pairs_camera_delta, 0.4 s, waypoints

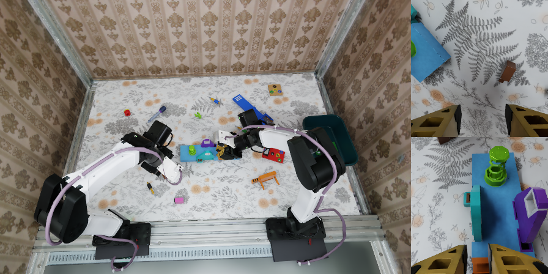R 53 60 971, -75 35 56, -3 -86 50, 19. L -155 101 917, 14 32 94, -56 80 -19, 38. Camera 939, -2 -49 -87

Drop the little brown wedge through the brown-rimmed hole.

R: position x=+0 y=+0 z=+0 grip=-1 | L: position x=-4 y=+28 z=+10 rotation rx=-1.5 ry=-4.0 rz=+19.7 grip=-1
